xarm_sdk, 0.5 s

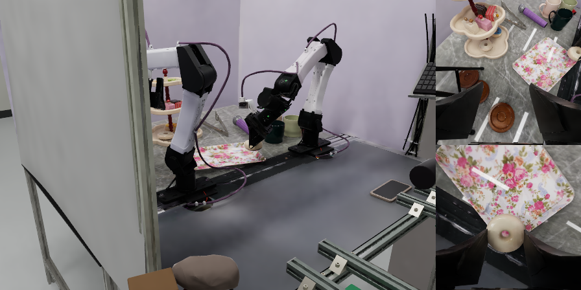R 63 -39 88, 59 38 -71, 51 -86 -4, 64. L 250 270 247, 44 -83 -34, -88 -47 0, 85. Camera -881 879 583, 73 -58 -36, -62 -78 0
right.set_servo_cartesian([63.3, -38.5, 88.4, -177.0, -44.3, 28.7])
right.set_gripper_position(620)
left.set_servo_cartesian([249.5, 270.0, 246.7, 180.0, -69.8, -61.9])
left.set_gripper_position(831)

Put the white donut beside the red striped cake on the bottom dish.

right.set_servo_cartesian([65.4, -39.0, 87.3, -177.7, -45.0, 28.7])
right.set_gripper_position(553)
left.set_servo_cartesian([249.7, 270.0, 246.9, 180.1, -69.9, -62.1])
left.set_gripper_position(841)
